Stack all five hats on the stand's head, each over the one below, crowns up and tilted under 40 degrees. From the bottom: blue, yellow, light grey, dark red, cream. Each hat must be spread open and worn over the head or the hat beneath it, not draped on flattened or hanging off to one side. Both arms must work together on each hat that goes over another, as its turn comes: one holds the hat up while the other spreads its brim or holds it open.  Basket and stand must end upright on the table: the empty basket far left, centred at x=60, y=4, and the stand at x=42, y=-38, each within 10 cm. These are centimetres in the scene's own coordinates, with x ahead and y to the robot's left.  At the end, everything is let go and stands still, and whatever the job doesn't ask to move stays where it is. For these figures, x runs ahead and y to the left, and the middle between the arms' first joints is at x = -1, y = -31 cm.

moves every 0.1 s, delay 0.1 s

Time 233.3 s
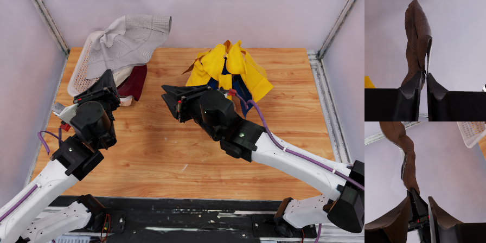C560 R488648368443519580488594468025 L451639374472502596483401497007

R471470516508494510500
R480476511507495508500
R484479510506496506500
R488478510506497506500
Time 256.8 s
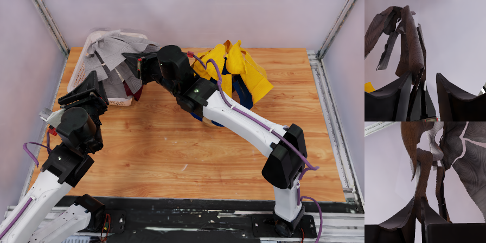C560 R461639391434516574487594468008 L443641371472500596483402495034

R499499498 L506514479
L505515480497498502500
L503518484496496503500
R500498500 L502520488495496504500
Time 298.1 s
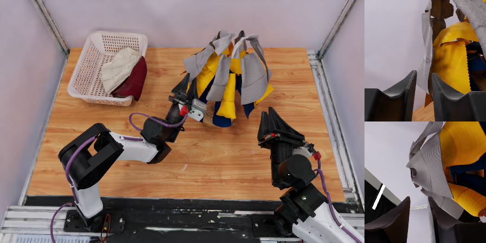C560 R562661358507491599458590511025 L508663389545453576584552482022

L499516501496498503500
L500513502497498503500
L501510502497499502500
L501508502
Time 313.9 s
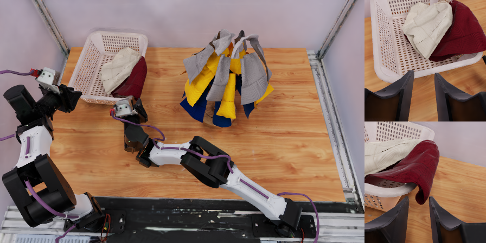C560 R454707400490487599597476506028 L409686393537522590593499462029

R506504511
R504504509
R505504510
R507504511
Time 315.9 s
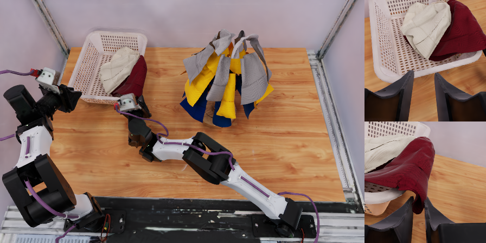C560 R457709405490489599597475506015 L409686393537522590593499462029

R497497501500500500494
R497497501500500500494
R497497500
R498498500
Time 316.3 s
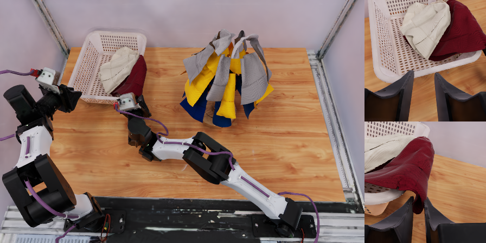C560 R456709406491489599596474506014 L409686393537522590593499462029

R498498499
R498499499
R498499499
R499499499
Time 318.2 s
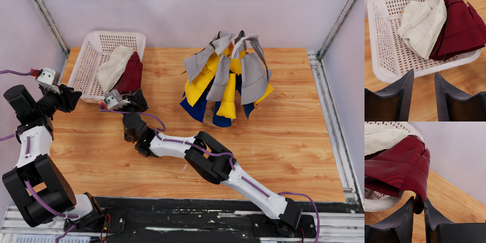C560 R454700407486490599576435504014 L409686393537522590593499462029

R495453493504499485490
R499461494503499492490
R501464496502500496490
R501466496502500498490
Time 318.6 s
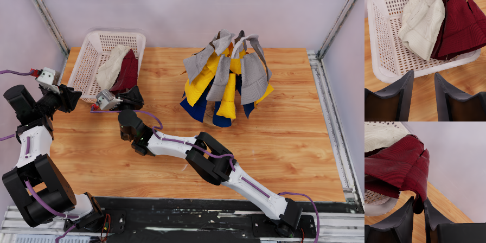C560 R453697406484490598567426504014 L409686393537522590593499462029

R501466496
R501466496
R501470496503500502490
R500479497502500503490
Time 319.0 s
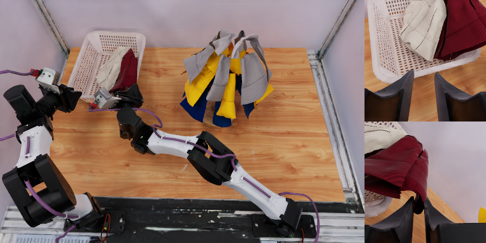C560 R453691405483491598564423504014 L409686393537522590593499462029

R500490499502500503490
hold
R501505502
R501505502
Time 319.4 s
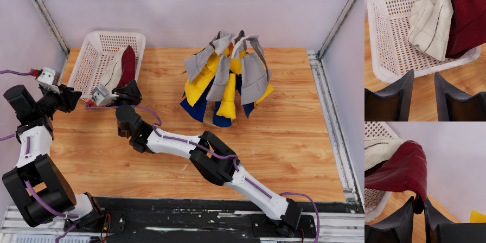C560 R453688404483489598565424503014 L409686393537522590593499462029

R501505502
R501505502
R501505502
R501506501
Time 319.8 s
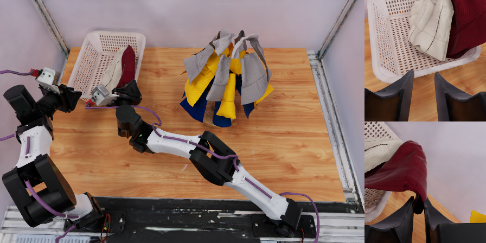C560 R453687404483488598566425502014 L409686393537522590593499462029

R500506501
R500507500
R500508500
R499508500
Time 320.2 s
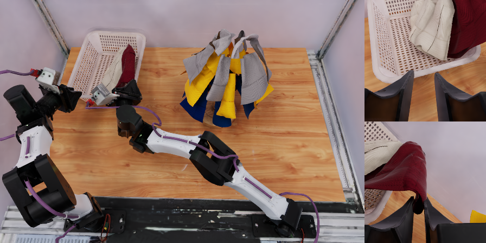C560 R453686404483487598567426502014 L409686393537522590593499462029

R500508500
R500508500
R500507501 L498489510497500501500
R500505500 L496478519494499502500
R500505500 L495474522494499502500
R499503500 L492470527494498504500
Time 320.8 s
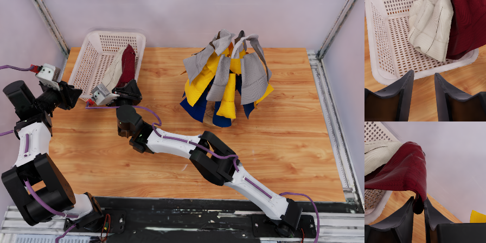C560 R453686404483487598567426502014 L409682396538524589592498461029

R500502500 L492477526491497503500
L492484523490497503500
L494484526490497503511
L496486528489498504511
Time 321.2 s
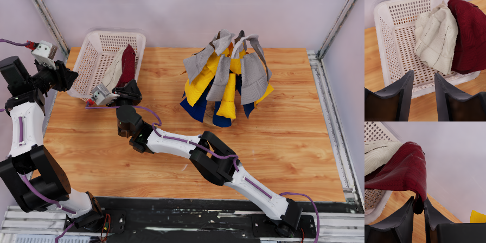C560 R453686404483487598567426502014 L408673404537529588592499462030

L499487536489500504508
L502490540490501505500
L503496537490502504500
L503500531490501504500
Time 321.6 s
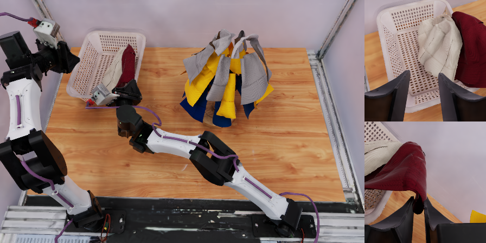C560 R453686404483487598567426502014 L410666417537538585592499460039

L501500526492501503500
L499501515494500503500
L499500512495501503500
L499500511496501503500
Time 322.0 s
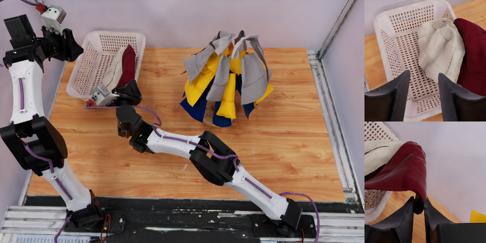C560 R453687404483488598566425502014 L411666423538544581591497459039

L499497514497501503500
L500499513498501502500
L500500512498501502500
L499500511498501502500
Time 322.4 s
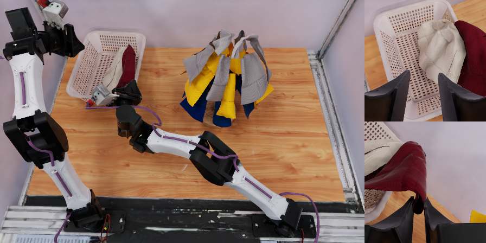C560 R453687404483488598566425502014 L411665426539546580591497458039

L499498512498501503500
L499499511499501503500
L499500508
L499502504
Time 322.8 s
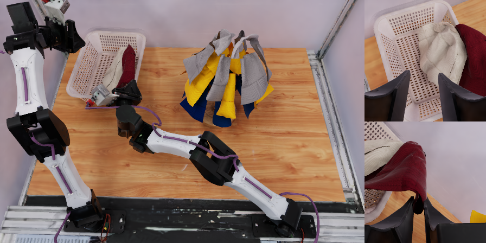C560 R453687404483488598566425502014 L412664429539548579590498457039

L497501503
L497499504
L497499504
L497499505
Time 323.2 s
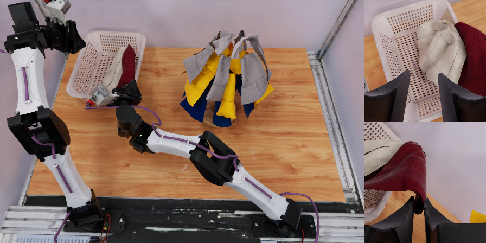C560 R453687404483488598566425502014 L412665429539549578590497457039

L497499504
L498499503
hold
hold
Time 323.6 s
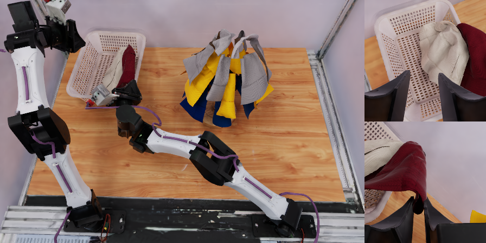C560 R453687404483488598566425502014 L411665430538548579590499457039

hold
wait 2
R502492501500500496490
R503484501501500492490
R505477501501500489490
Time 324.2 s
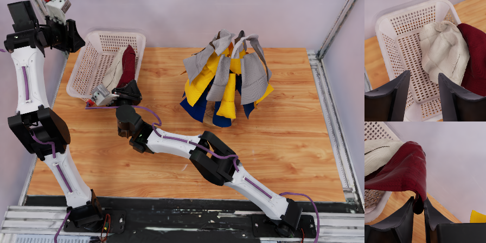C560 R453688404483489598565424503014 L411664430538548579590499457039

R506469501502499487490
R509460501503499488490
R510455502503499490490
R513454503503499492490
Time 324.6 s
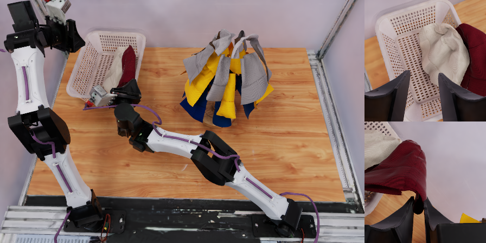C560 R454684404482491598554416503014 L411664430538548579590499457039

R514455504503498493490
R515456505503498494490
R517454505503499495490
R514459504504499498490
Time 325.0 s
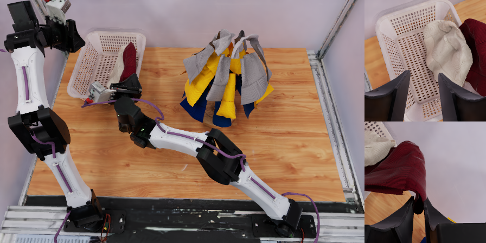C560 R456679405480493598547412503014 L411664430538548579590499457039

R511465502504499500490
R508472501504499501490
R506477501503499502490
R506478501503499502490
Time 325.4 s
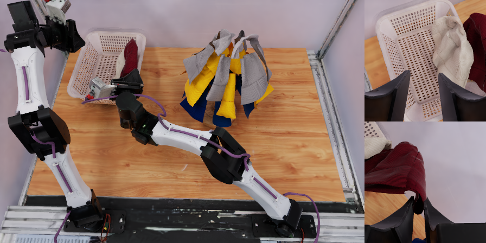C560 R457675405480493598545410502014 L411664430538548579590499457039

R506478501503499503490
R506479501503500503490
R506480501502500503490
R504486501502500503490
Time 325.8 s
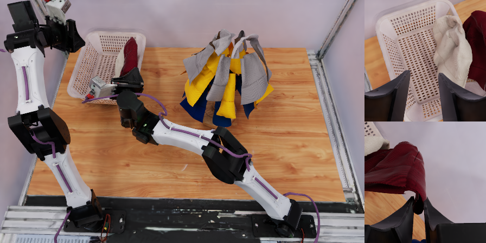C560 R458671405480491597545411501014 L411664430538548579590499457039

R501494501
R498502500
R496507500
R496508500
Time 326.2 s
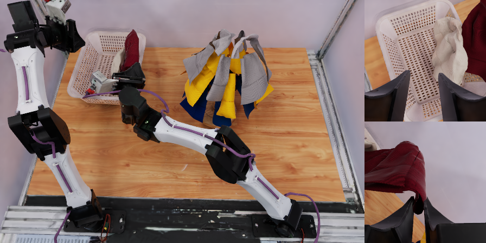C560 R460667406480489597547412500014 L411664430538548579590499457039

R496507500
R497507500
R497508500
R497508500
R497507500
R497508500
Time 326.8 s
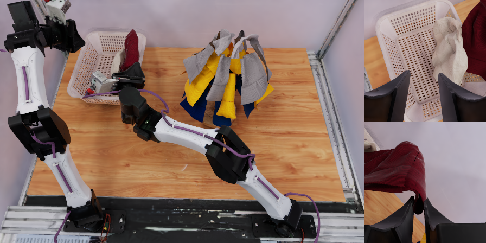C560 R459667406480489597547412500014 L411664430538548579590499457039

R497508500
R503502500
R508496501499500500490
R513490501499500501490
R518481501499500502490
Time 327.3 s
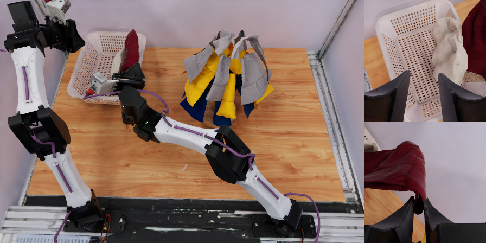C560 R459668406479489597547412500014 L411664430538548579590499457039

R523472502499501504490
R527467502499501505490
R528464502499502505490
R527463501499501505490
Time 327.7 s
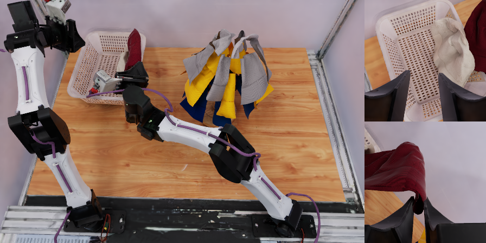C560 R462666406479490597548412501014 L411664430538548579590499457039

R526461500499501505490
R526462500499501505490
R521469499499500504490
R517476499499500503490
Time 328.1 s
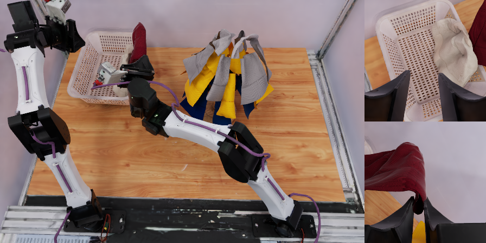C560 R468658407480489597551414501014 L411664430538548579590499457039

R512483498
R509487498
R509488498
R509488498
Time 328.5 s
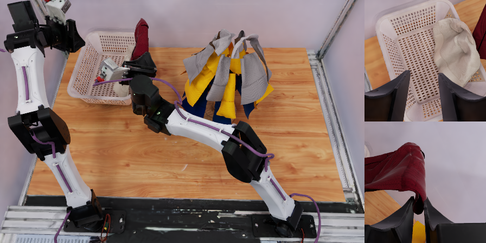C560 R469657407480490597551414501014 L411664430538548579590499457039

R508487498
R507488499
R504492500
R501497500
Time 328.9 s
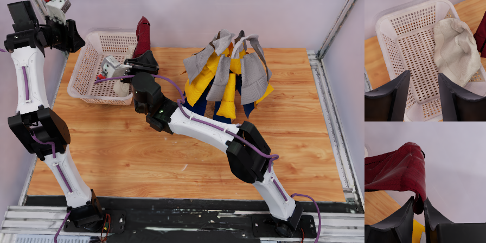C560 R471654407480490597552415502014 L411664430538548579590499457039

R499502500
R499503500
R499503500
R499503500
R499503500
R499503500
R499503500
R499502500
R499502500
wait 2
R504498500500500501490
R509495500
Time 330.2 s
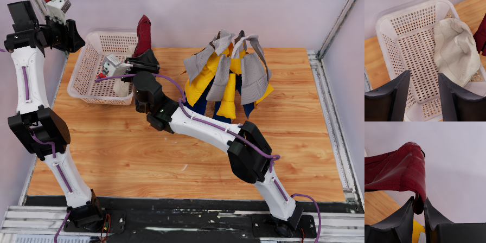C560 R471654407480490597552415502014 L411664430538548579590499457039

R514491500500500503490
R519483500501500504490
R523472499502501506490
R523468499502501507490
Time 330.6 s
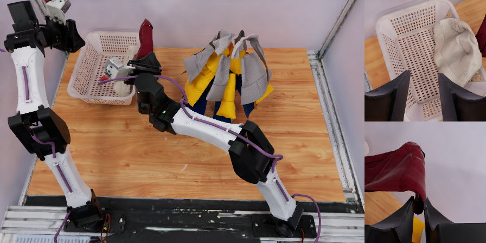C560 R473656407479492598551414504014 L411664430538548579590499457039

R522468498502501506490
R519472497501500505490
R516475496
R513477495
